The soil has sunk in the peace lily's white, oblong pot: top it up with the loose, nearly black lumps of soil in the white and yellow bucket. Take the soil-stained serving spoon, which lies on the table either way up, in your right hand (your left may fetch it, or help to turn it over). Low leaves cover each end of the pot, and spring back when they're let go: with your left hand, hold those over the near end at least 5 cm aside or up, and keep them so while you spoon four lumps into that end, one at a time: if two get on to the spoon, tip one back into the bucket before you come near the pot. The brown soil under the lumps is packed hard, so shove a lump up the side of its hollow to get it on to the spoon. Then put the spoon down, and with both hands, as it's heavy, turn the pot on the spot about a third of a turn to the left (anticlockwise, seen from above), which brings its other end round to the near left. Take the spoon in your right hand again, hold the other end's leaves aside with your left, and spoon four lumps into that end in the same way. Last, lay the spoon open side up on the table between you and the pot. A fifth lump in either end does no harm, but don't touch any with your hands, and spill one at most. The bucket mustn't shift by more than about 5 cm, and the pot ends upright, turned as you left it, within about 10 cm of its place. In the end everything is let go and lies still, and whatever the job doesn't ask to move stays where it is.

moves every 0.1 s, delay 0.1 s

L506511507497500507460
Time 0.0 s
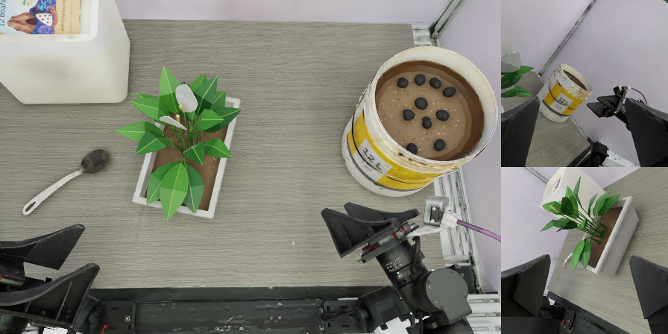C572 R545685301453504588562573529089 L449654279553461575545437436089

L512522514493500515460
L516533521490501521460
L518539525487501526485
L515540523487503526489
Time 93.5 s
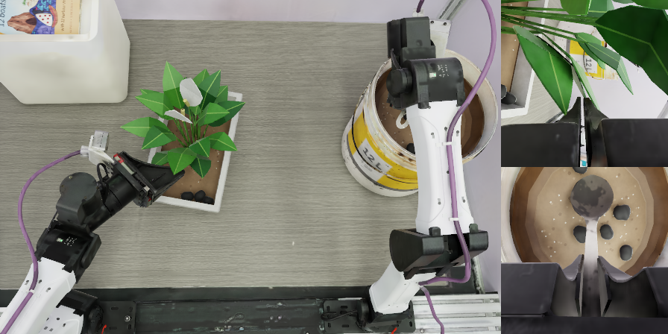C572 R589695354549577541586467461015 L474708324567523570522403511000

R501501506
R501502504
R501501503
R501500503
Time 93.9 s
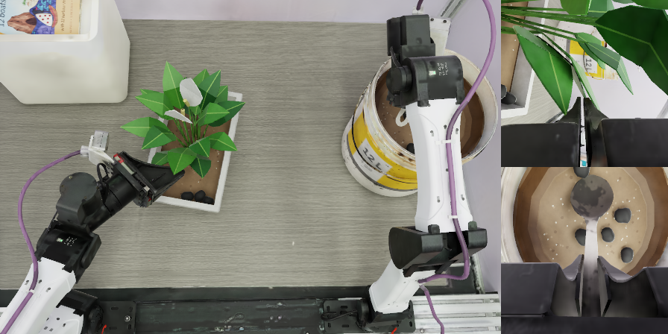C572 R588695355549577541586467461015 L474708324567523570522403511000

R501500503
R501501503
R501500503
R501499503
R501499502
R501499502
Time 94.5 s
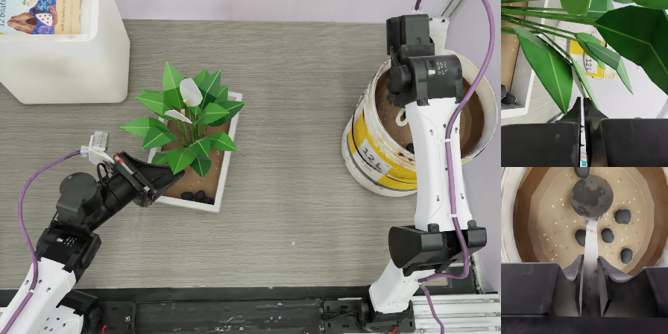C572 R589695355549577541586466462015 L474708324567523570522403511000

hold
hold
hold
hold
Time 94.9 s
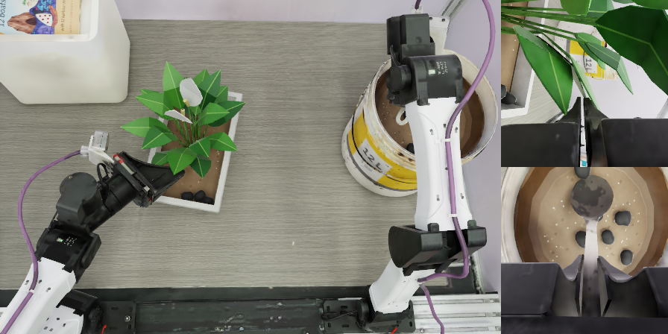C572 R589695356549577542586466462015 L474708324567523570522403511000

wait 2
R499500498503502500490
R497499497507505501490
R496502494508505501490
R495501489508506501490
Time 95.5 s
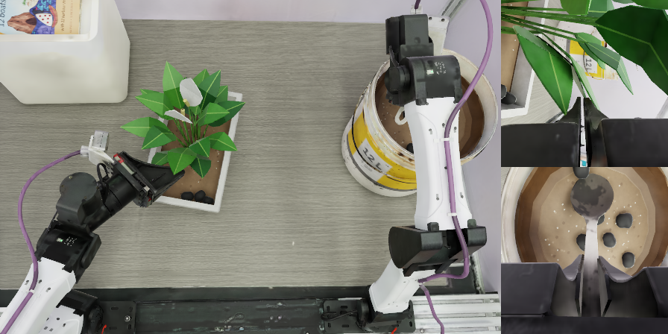C572 R589696357550576542585467460015 L474708324567523570522403511000

R495501493505504501490
R496501499501503501490
R496499504
R496499507
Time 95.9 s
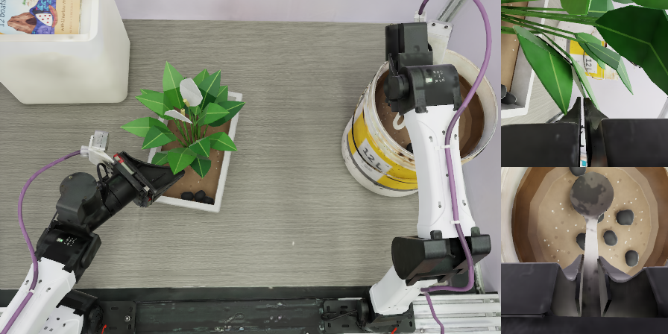C572 R589697356550574544584469456015 L474708324567523570522403511000

R497501506
R497501505
R497499507
R497499509
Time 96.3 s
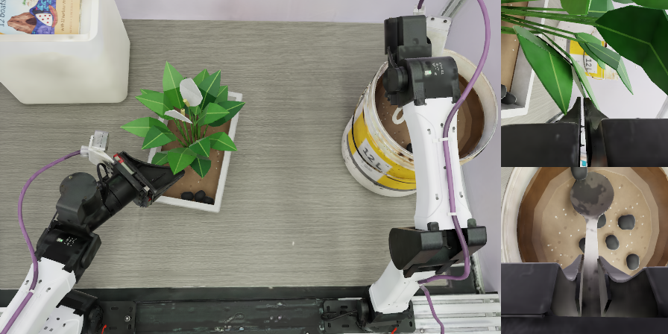C572 R589697358551575543584468456015 L474708324567523570522403511000

R497499510
R497498511
R497497512504501501490
R498497510505501501490
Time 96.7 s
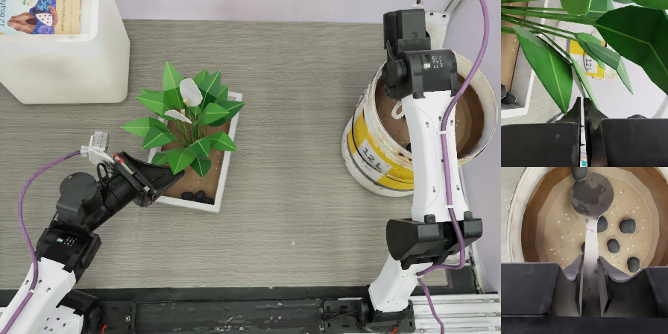C572 R589696361551575542584468456015 L474708324567523570522403511000

R498496507506502502490
R498495509507502502490
R497494511510502503490
R496492514512503503490
R496492513517504505490
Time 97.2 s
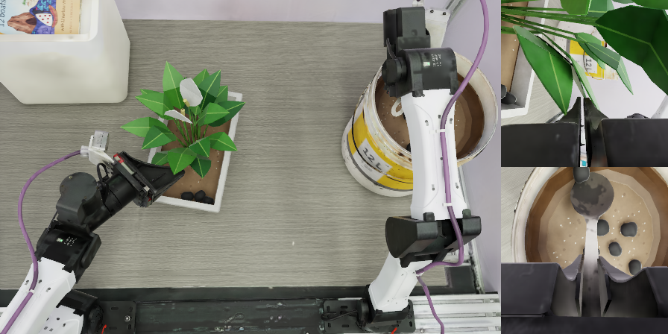C572 R589696361551574543584469455015 L474708324567523570522403511000

R495491512521504507490
R495492508524504508490
R495490508525504508490
R495489509526505509490
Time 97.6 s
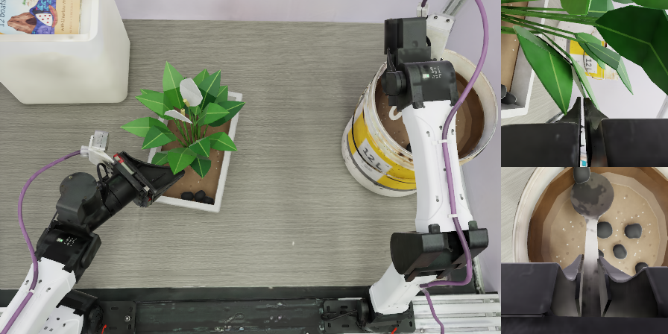C572 R589697361551571549583475450015 L474708324567523570522403511000

R494487509526504509490
R494487508527504510490
R494488506527503510490
R494487505528503511490
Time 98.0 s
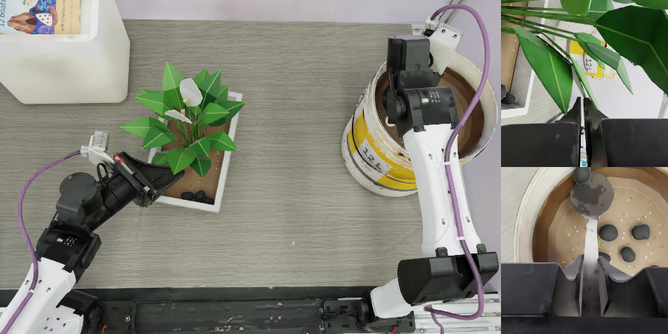C572 R588698361550564559581488443015 L474708324567523570522403511000

R494487504527502511490
R494487502527502510490
R495487501526502510490
R495487498523501507490
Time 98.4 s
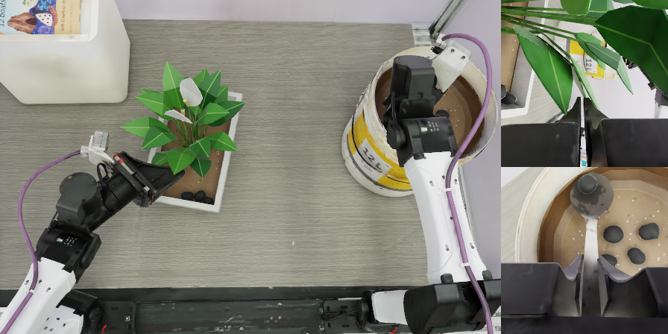C572 R588700360549555568580504440015 L474708324567523570522403511000

R496486497520500504490
R496486498516499503490
R496486497512499501490
R496487496509498499490
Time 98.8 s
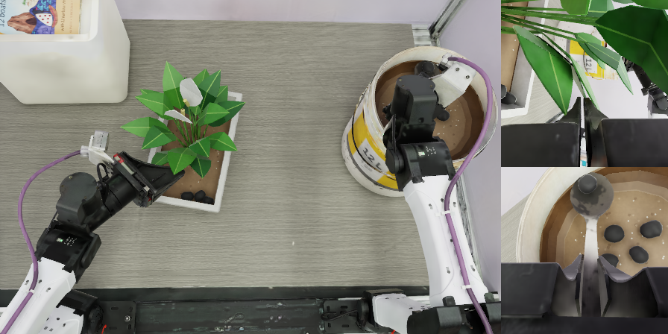C572 R588699358548546575579515440015 L474708324567523570522403511000

R495489493507498497490
R496491489505498496490
R496491490504498496490
R495491493504498497490
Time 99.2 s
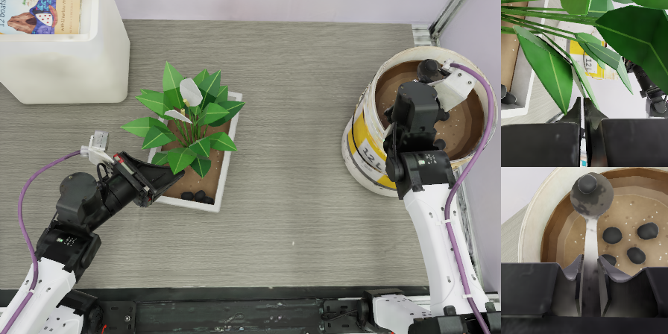C572 R589698357549542577579516441015 L474708324567523570522403511000

R495493496504498498490
R495496497503499499490
R495497497
R495496497
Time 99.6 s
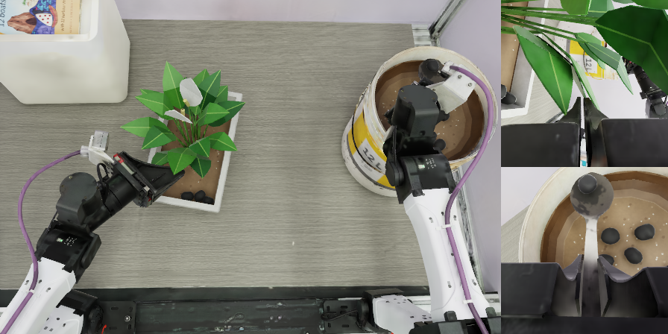C572 R589697356549540577580515441015 L474708324567523570522403511000

R496496498
R498496499
R499497500
hold
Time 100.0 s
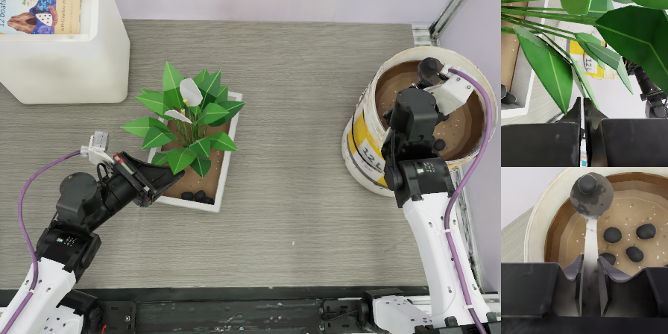C572 R588695355548538579580516443015 L474708324567523570522403511000

hold
hold
R500502500
hold
R500502500
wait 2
R496491485496493495490
R493481471492487490490
R484477461492482489490
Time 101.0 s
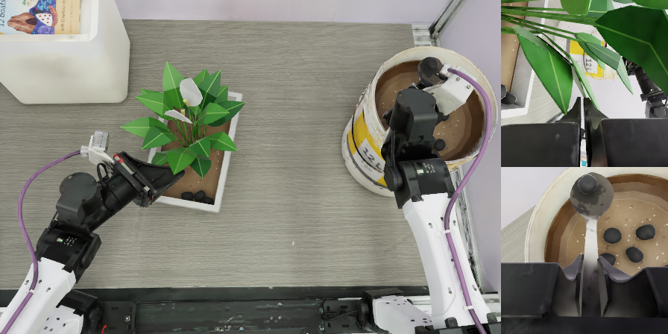C572 R588694354548538579582513444015 L474708324567523570522403511000

R475477457494479490490
R469481461495479492490
R465493464496480495490
R463504467495482497490
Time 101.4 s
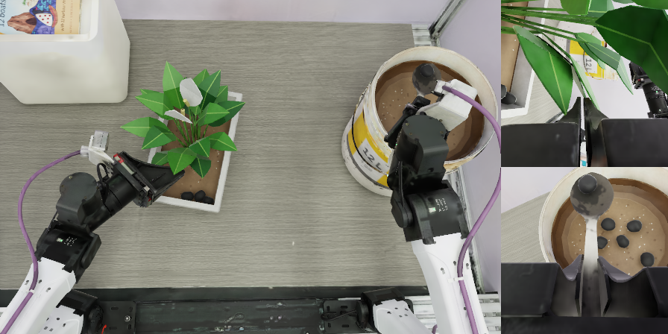C572 R582685342538534586591506458015 L474708324567523570522403511000

R462510467495483498490
R473512477495488499490
R475513477496490499490
R475515476497491499490
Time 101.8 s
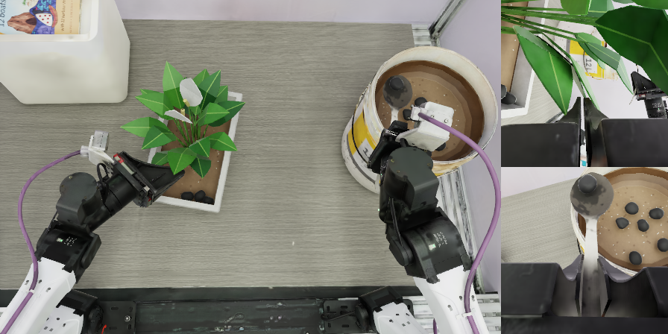C572 R571684334523533592596505474015 L474708324567523570522403511000

R467517472497488499490
R477512478498492500490
R480512479498493501490
R479516480498493501490
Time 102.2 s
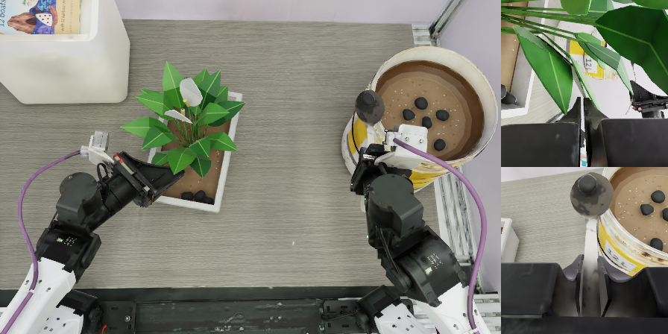C572 R561686326510532594599504488015 L474708324567523570522403511000

R469521475498489500490
R477518480498492500490
R479518482498493501490
R479520483498494501490
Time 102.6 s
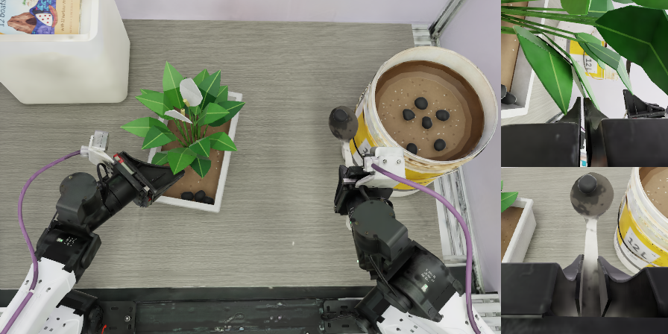C572 R551690320497532595600504502015 L474708324567523570522403511000

R471524479497490501490
R474520482498491501490
R476518484498492502490
R476518484498492502490
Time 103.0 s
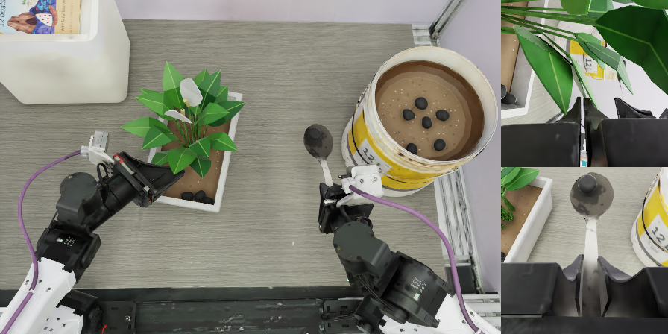C572 R543697313486534593599503514015 L474708324567523570522403511000

R469520480498489503490
R474516484498492503490
R474516484498491503490
R473516484497491503490
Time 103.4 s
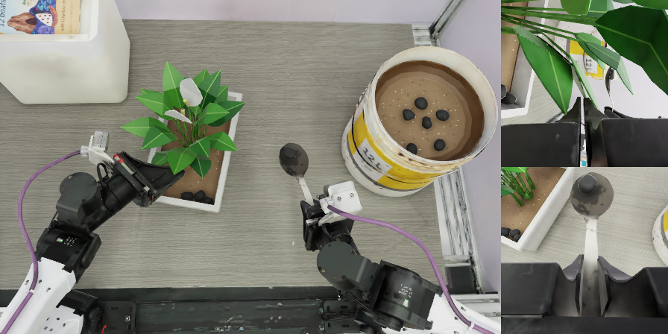C572 R535703307473535590596503527015 L474708324567523570522403511000

R467520480496488502490
R473517483496490501490
R470518483496490501490
R467519481495488500490
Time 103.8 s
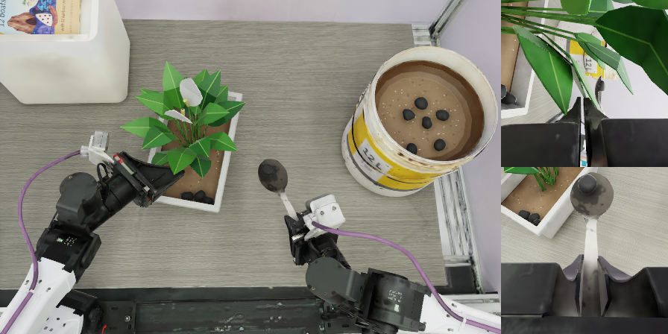C572 R527707301463536585592504539015 L474708324567523570522403511000

R461523477493486499490
R468519481494488499490
R464516488492486498490
R459515493491484497490
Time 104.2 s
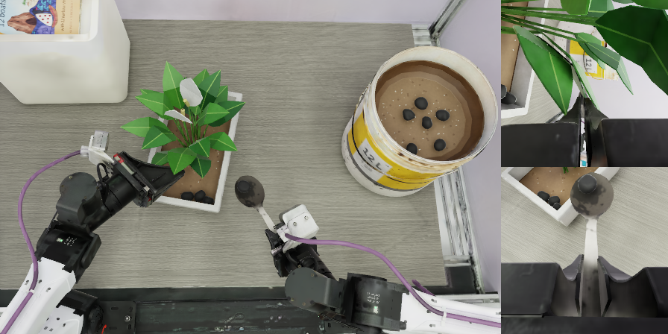C572 R518713296454541579587502549015 L474708324567523570522403511000

R459511496492484497490
R460506510493482492490
R462498521494480490490
R470490521496483493490
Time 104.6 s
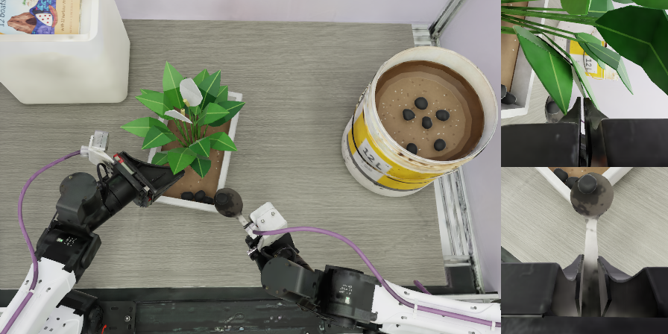C572 R509720297450552569580498560015 L474708324567523570522403511000

R473494523498482490490
R478500522499479486490
R479503529500478482490
R484505532501480480490
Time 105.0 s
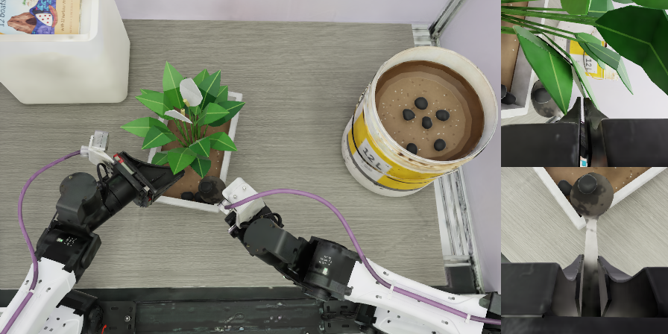C572 R502719308448560561570489571015 L474708324567523570522403511000

R489506521500482483490
R492505514500485486490
R494503512499487489490
R494502512499490490490
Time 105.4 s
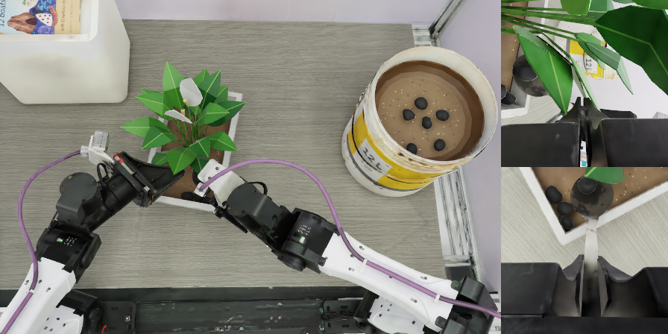C572 R499721314450566555558478579015 L474708324567523570522403511000

R495502513499492492490
R496503511499494493490
R497503508498495494490
R498501505505486489490
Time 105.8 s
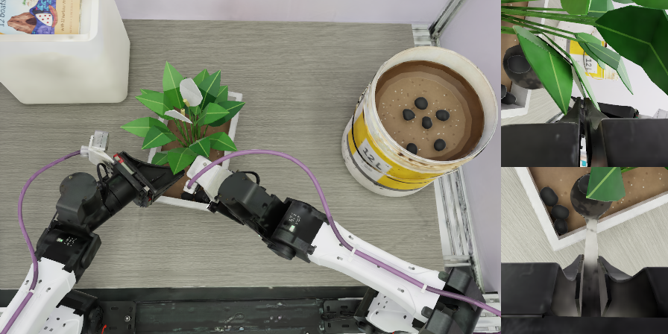C572 R498721318451569554552473581015 L474708324567523570522403511000

R498500503511478483490
R499500501518470478490
R500500501521465474490
R499499499520467475490
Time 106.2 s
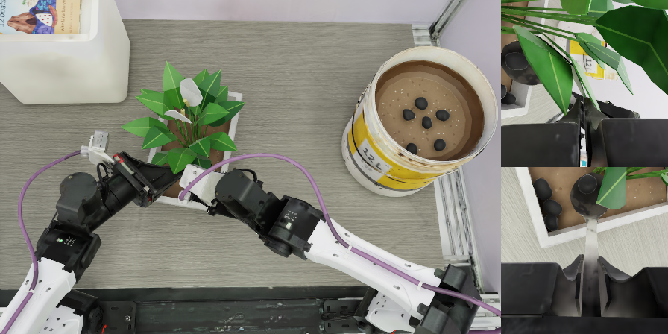C572 R498721320451569554533458584015 L474708324567523570522403511000

R500498499518471478490
R502499499524465472490
R503501499530457466490
R503499498529459468490
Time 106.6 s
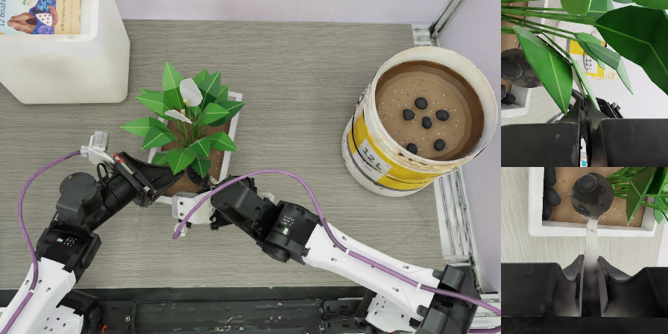C572 R497721319451570552488436575015 L474708324567523570522403511000

R501492500525465474490
R499488502517477485490
R498489502510487492490
R499493500505493497490
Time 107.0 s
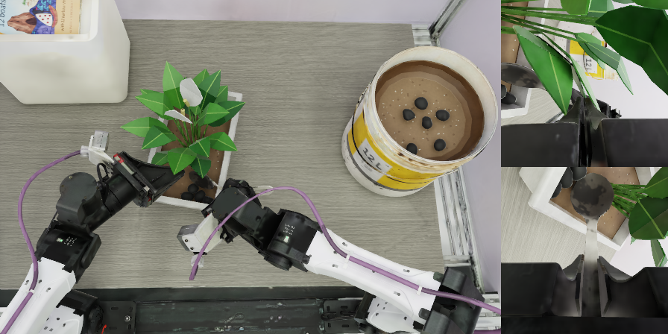C572 R497720319451571551456429555015 L474708324567523570522403511000

R499496499502496499490
R499497499
R499497498
R499497498
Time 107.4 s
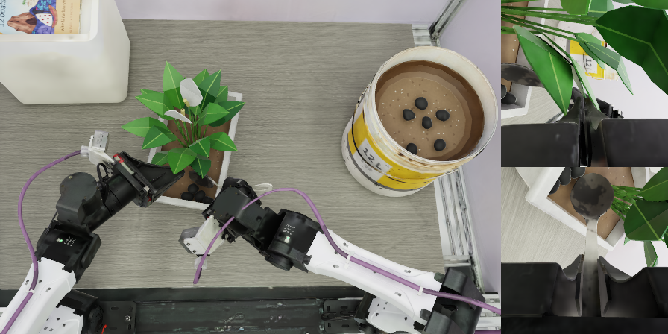C572 R497719320451570552452429551015 L474708324567523570522403511000

R499498498
hold
R499501498
R499501499
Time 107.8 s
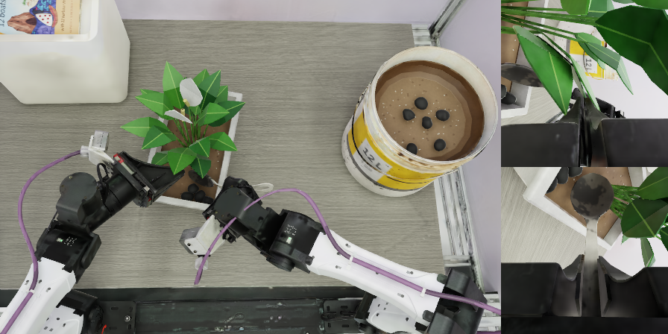C572 R497718320450570552452428551015 L474708324567523570522403511000

R499501499
R498495499500500509490
R497489498500499517490
R501488497500499525490
R504485498499500530490
R504489497496500531490 L492509491500494503500
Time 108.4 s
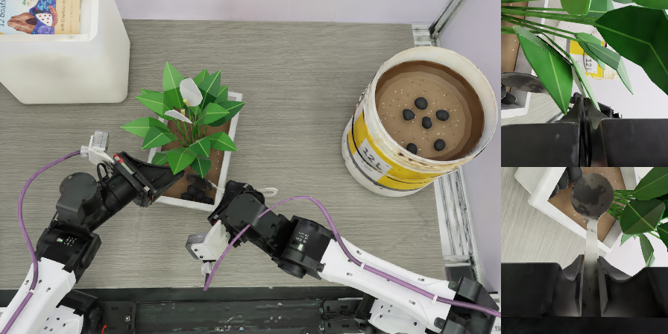C572 R499718317439561551462422549015 L474708324567523570522403511000

R503492495494500529490 L484518481499488505500
R500493495494500525490 L480524476499485507500
R499497488489499523490 L479524468500485512500
R498501481485499521490 L480525467500485517500
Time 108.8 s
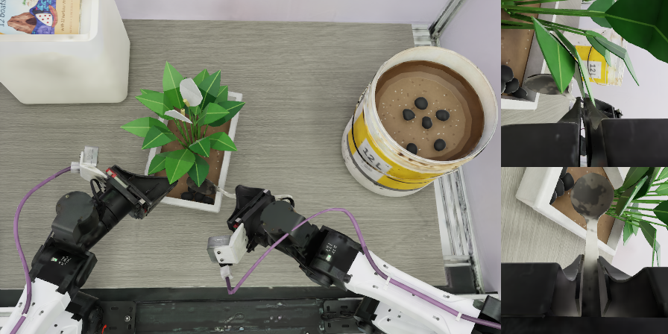C572 R502718315428550549478418553015 L470710318559523577524403510000

R498502483485499517490 L482525473499488518500
R494504479482498516490 L480527475501493522500
R489504476479497515490 L476533480502496528500
R484503472477495516490 L476535481504503530500
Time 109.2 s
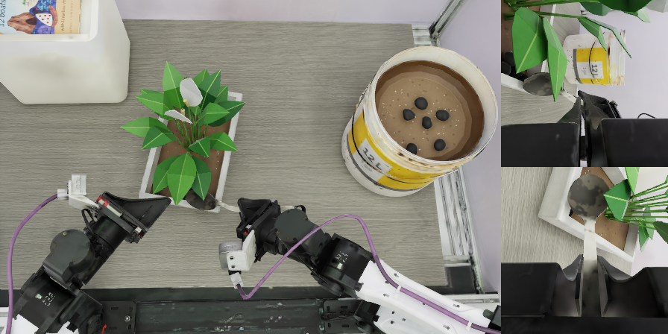C572 R502721308421547541488424564015 L467708309551520583532405503000

R481501470476494517490 L479526481508511529500
R480503470475492517490 L480522488510516527500
R479506469475490516490 L482520492511520526500
R479510471474489515490 L487518494513525524500
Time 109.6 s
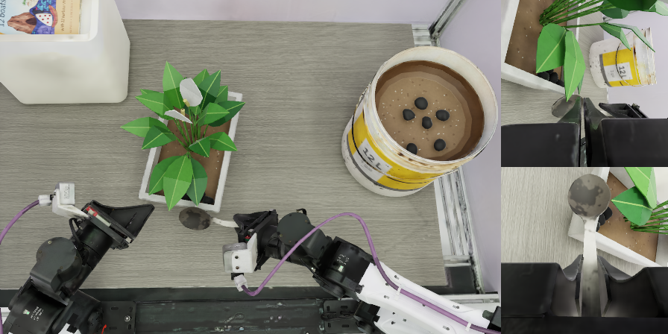C572 R500724301415545528493438578015 L458712307546523586552415494000

R482517474474489513490 L492516494515529522500
R485526479473489511490 L495517497515532520500
R487532483473489509490 L496517500517533519500
R489532487474488509490 L498518501518534517500
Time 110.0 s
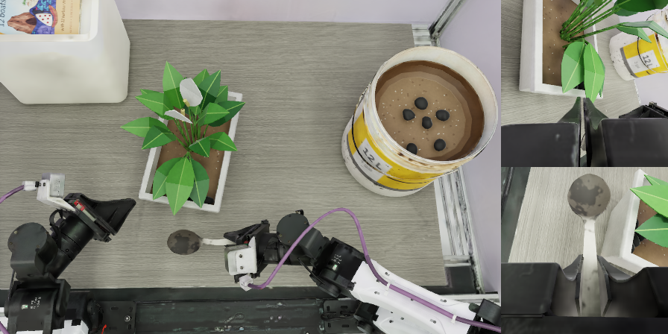C572 R496731293409540509490457590015 L449715311552523582567429477000

R489531489475487510490 L498517501520534516500
R490531491476487510490 L498517502521535514500
R492532493476486511490 L497516503521534512500
R494532496477487510490 L498512503521532510500
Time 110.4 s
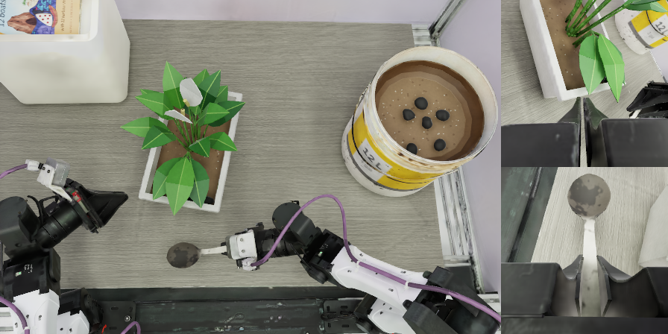C572 R494747291407536490483483597015 L445722316570523568567444450000

R497532499479488509490 L499505503523530508500
R498523500484490508490 L502501499521525505500
R498515500490494506490 L503505498519523503500
R498508502495497504490 L503508499518523502500
